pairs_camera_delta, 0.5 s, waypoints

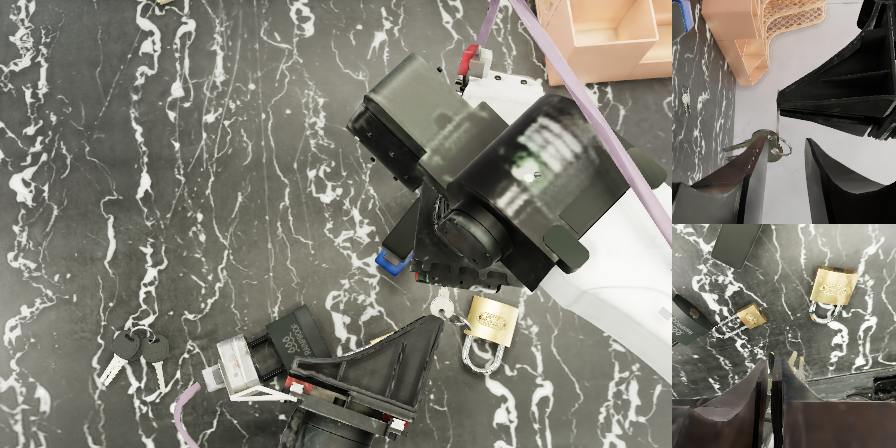R 92 34 607, 4 5 100, 99 15 -4, 5. L 66 84 602, 33 -92 23, 1 -24 -97, 22. Camera 750, 1 -24 -97

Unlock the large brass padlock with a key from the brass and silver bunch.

R: position x=-1 y=-1 z=+0 rotation rx=+0.5 ry=-0.1 rz=+0.4 grip=-5 | L: position x=+3 y=-12 z=+10 rotation rx=-0.6 ry=-1.6 rz=-0.2 grip=-1
